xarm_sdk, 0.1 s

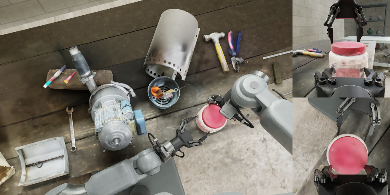R 293 -435 115, 1 -1 -100, 82 58 0, 84. L 263 -369 64, 31 -94 -14, -95 -31 0, 82. Camera 186 -95 1073, 25 -7 -97, -29 -96 0
right.set_servo_cartesian([292.9, -434.5, 115.4, -180.0, 0.8, 125.3])
right.set_gripper_position(799)
left.set_servo_cartesian([263.0, -368.5, 64.2, 179.0, -81.8, -70.9])
left.set_gripper_position(782)

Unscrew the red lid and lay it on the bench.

right.set_servo_cartesian([295.7, -429.6, 114.5, -180.3, 0.5, 133.8])
right.set_gripper_position(415)
left.set_servo_cartesian([264.8, -368.6, 65.4, 180.2, -81.9, -71.9])
left.set_gripper_position(723)
